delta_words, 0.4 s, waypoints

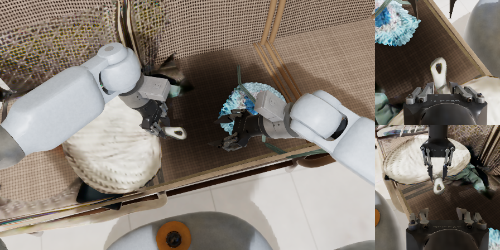R 70 854 356, -64 75 17, 27 0 96, 61. L -59 907 382, 30 95 -10, -30 -1 -96, 33. Camera 994, 0 91 41, 100 0 0

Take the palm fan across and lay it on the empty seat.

R right 0 tipaway 0 close 1 L right 28 up 4 near 3 cw 4 close 33
